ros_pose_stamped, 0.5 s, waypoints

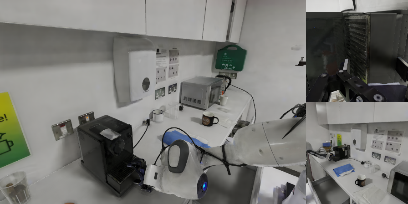R 631 451 58, 90 5 -43, -43 -2 -90, 78. Camera 230 783 594, 60 -72 -35, -76 -64 0
pose: {position: {x: 0.6311, y: 0.4507, z: 0.0584}, orientation: {x: -0.612, y: 0.582, z: -0.368, w: 0.389}}
gripper: {position: 0.0775}

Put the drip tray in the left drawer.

pose: {position: {x: 0.6332, y: 0.4508, z: 0.0762}, orientation: {x: -0.613, y: 0.582, z: -0.367, w: 0.388}}
gripper: {position: 0.0372}
